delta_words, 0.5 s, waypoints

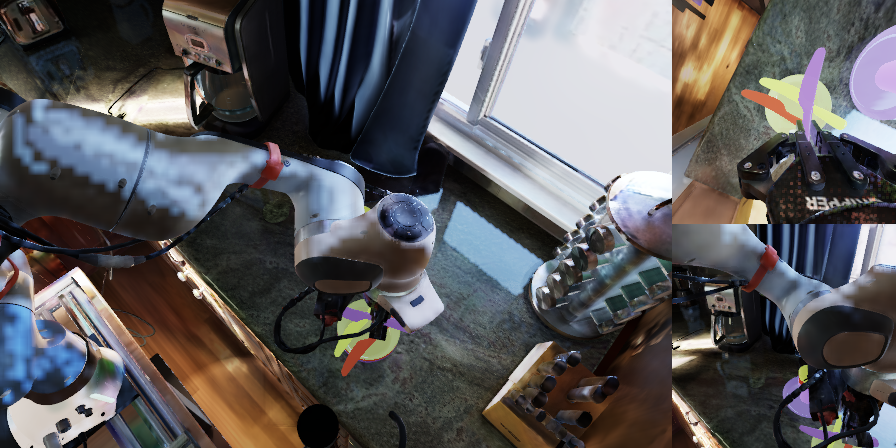R 77 806 304, -1 100 1, 20 -1 98, 16. Camera 921, 0 85 53, 100 0 0

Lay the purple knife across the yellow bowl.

R left 11 up 8 near 5 tipnear 1 cw 1 tipright 1 close 16
